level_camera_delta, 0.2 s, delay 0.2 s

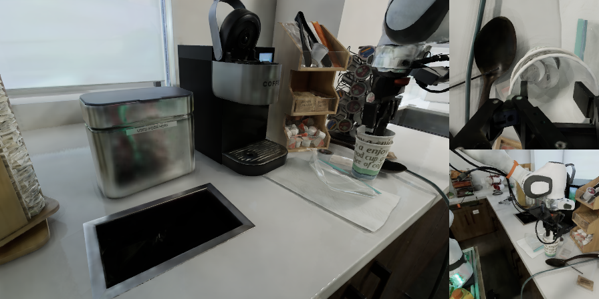R 401 211 568, 3 100 -1, -82 1 -57, 55. Camera 334, 1 42 91, 100 -3 0

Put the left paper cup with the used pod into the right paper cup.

R498508498502500503499
